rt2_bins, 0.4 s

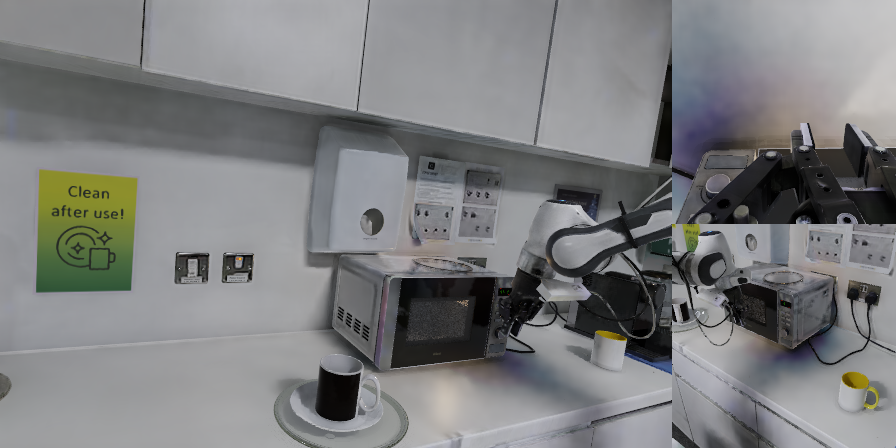R 525 68 152, 24 -2 -97, 8 100 0, 29. Camera -121 975 474, 86 -50 -10, -49 -87 11

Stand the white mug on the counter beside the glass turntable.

0 128 82 127 129 128 113 167
